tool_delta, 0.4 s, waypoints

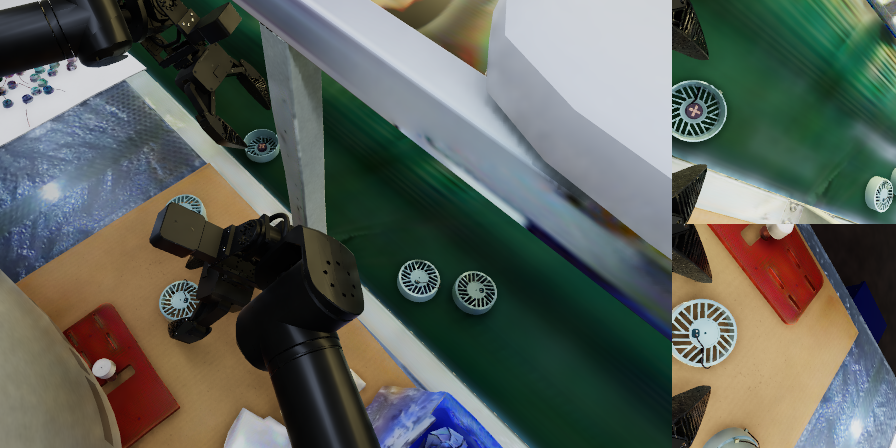R -235 681 279, -69 72 8, 11 -1 99, 90. L -134 662 589, 58 78 -22, -35 0 -94, 92. Camera 708, 0 86 51, 100 0 0

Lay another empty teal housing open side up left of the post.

R491499511500500500483 L500500500500500500501
